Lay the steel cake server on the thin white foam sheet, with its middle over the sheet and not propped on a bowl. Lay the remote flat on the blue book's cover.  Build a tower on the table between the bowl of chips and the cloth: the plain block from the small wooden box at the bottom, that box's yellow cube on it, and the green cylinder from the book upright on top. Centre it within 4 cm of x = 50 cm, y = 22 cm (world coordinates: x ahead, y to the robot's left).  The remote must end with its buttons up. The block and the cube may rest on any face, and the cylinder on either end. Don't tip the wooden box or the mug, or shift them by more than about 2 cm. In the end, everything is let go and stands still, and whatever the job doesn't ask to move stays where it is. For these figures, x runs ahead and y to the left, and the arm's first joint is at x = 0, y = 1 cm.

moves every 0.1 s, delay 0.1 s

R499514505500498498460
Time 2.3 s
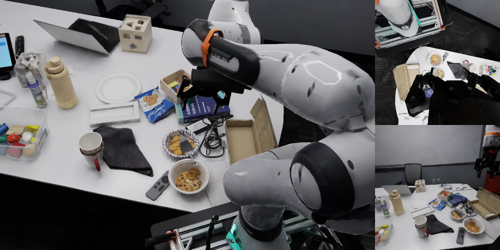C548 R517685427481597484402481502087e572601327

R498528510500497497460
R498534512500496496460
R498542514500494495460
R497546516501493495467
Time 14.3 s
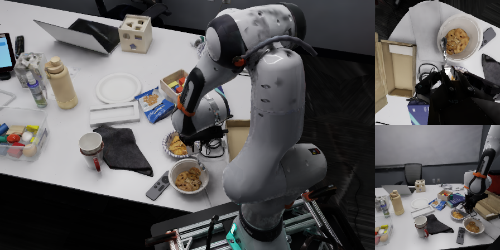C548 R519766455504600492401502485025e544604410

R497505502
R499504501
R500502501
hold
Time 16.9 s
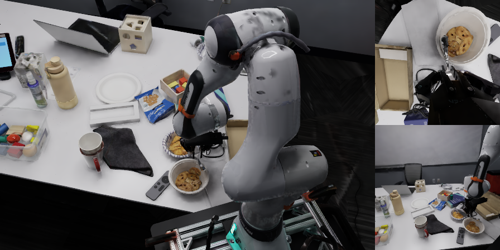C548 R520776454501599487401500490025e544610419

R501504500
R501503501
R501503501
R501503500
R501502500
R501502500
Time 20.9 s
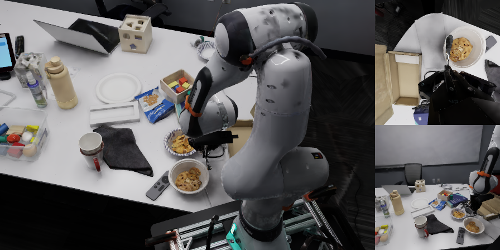C548 R528767447501599488401500488007e549602409

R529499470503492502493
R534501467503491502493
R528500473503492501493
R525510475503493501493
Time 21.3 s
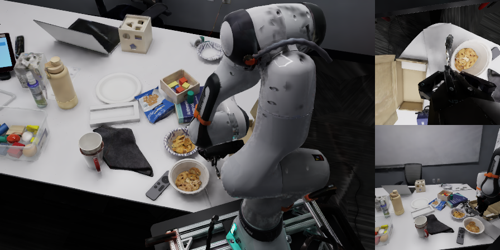C548 R536768438501599489401499483007e552600407

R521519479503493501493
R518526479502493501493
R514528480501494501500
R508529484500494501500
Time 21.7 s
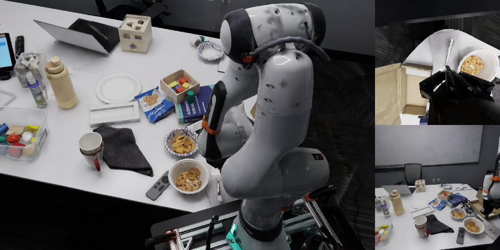C548 R542771432500600492402499481000e552602410

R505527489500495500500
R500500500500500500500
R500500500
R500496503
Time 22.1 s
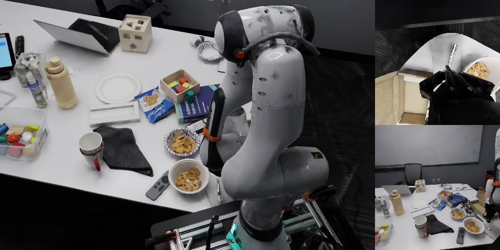C548 R544776428500600492402499480000e550607417

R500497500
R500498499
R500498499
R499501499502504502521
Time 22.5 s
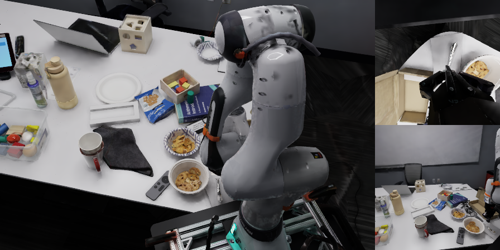C548 R543776429500600493402499480000e550607417

R497503499504508503521
R497504499504508504518
R495507496504510505509
R494510496504512506500
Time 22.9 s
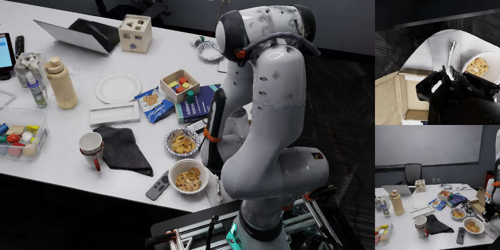C548 R543776430498600496401497486021e551608418

R493511496505513506500
R493512496504512506500
R493513496504511505500
R494512496503509505500
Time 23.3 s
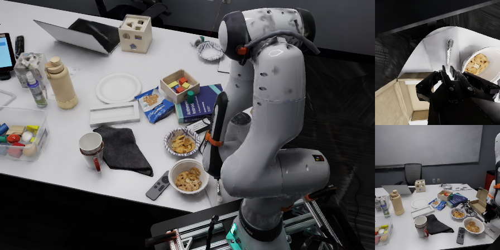C548 R542778430493600502400493497022e553612423

R495513496502506504500
R495513497501504503500
R495512498500503502500
R495512500
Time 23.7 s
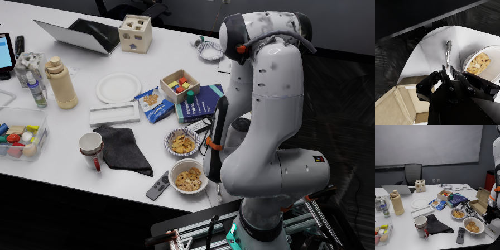C548 R542780429491599505400491503022e554617428

R495513501
R495512501
R495513501
R495514500
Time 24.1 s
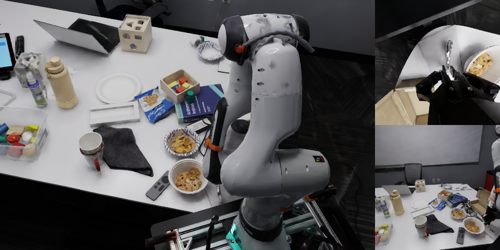C548 R541782429491599505401491504022e554620430

R495512500
R495510500
R496508500
R496506500
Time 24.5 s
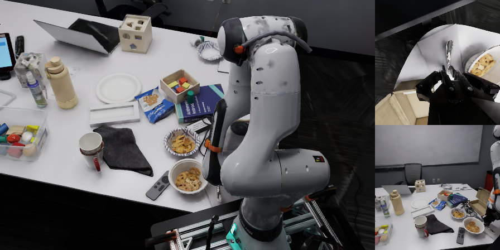C548 R541784429491599505401490505022e554622432

R496505500
R496504500
R497504500
R498503500
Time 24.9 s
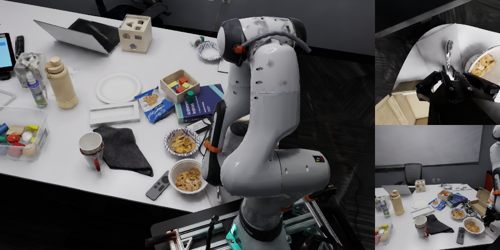C548 R540785429490599505401490505022e554624433

R499502500
hold
hold
hold
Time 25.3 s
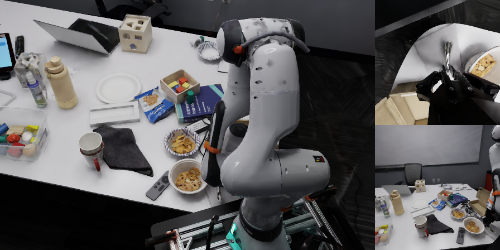C548 R540786429490599505401490505022e554625434

hold
hold
hold
hold
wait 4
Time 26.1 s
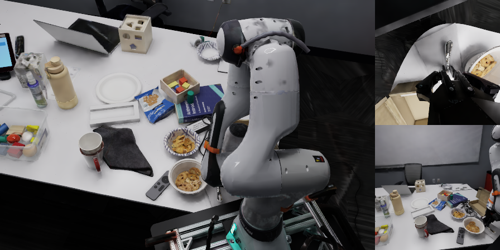C548 R540786429490599505401490505022e554625434

R501499500500500500478
R500499500500500500478
R500499500500500500482
R500499500500500500491
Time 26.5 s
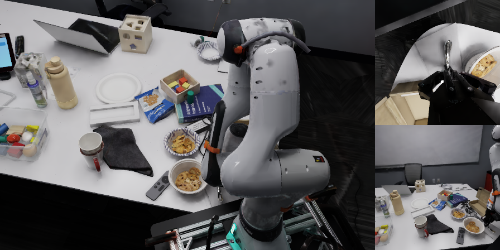C548 R540786429490599505401490505008e554625434

R500499500500500500494
R500499500500500500494
R500499500500500500494
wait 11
R501492498
R502485498
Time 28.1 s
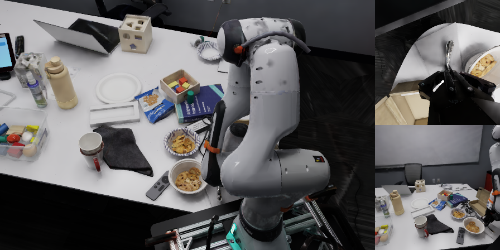C548 R540786429490599505401490505006e554624434

R505483496497494498494
R507483494495489497494
R508487493492483495494
R509490492491479494494
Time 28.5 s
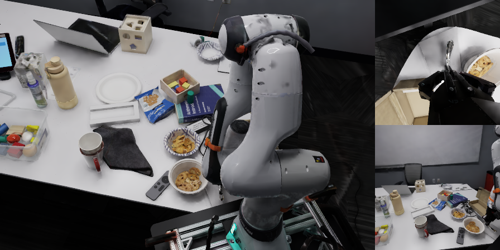C548 R541782427491600502400491499006e554619430

R510496493491479493494
R509501495492482494494
R506503497495487495494
R503507501497491497494
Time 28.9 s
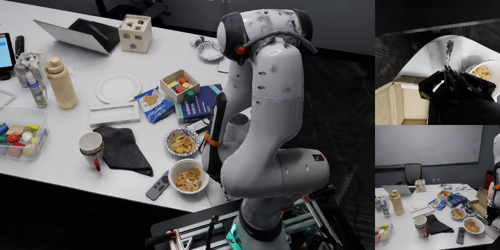C548 R544781424497600493402495482006e552613424

R503510503498495498494
R503513504498497498494
R503515504498497498494
R502514503498498498494
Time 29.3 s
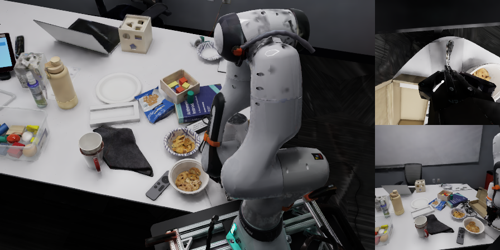C548 R544781424498600492402496478006e551613424

R502513503499498499494
R502511503
R502510504
R502509504
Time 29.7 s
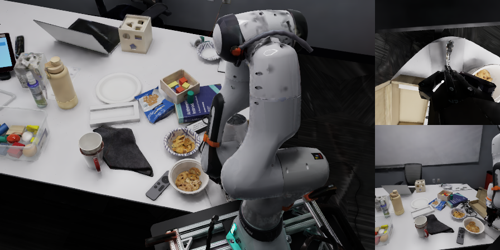C548 R544783424498600491403496478006e550615425

R502508504
R501507504
R500506502
R499504502
